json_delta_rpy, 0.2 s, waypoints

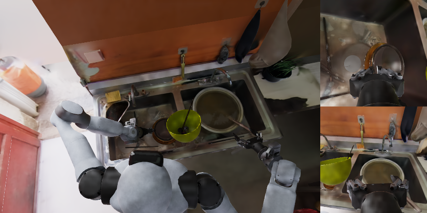R 297 -462 416, 77 28 -58, 35 -94 2, 90. L 380 20 108, 33 -47 -82, 4 -86 51, 12. Camera -19 -43 1409, 41 2 -91, 3 -100 -1

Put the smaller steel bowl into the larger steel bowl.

{"left": {"position": {"x": -0.1, "y": -2.1, "z": 8.0}, "rotation": {"roll": -0.4, "pitch": -0.9, "yaw": -0.4}, "grip": 0.13}}
